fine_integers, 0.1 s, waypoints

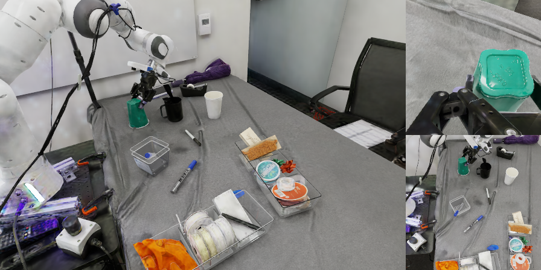R 402 333 99, -66 -27 -70, -37 93 -1, 65. Camera 254 -734 610, 34 75 -57, 89 -45 -6
40218,33305,9874,4462,-23084,1962,6503

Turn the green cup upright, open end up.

40226,33397,9682,4555,-23041,1939,2496
